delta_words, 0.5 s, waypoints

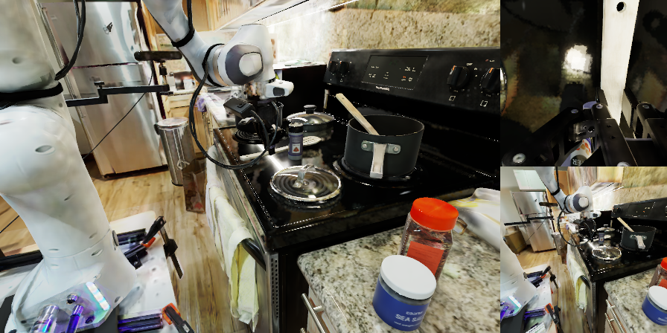R 44 292 716, 10 99 5, -43 0 90, 21. Camera 307, -3 44 90, 100 6 0

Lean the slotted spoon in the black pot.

R left 36 up 170 away 55 tipnear 3 cw 2 tipleft 7 close 21
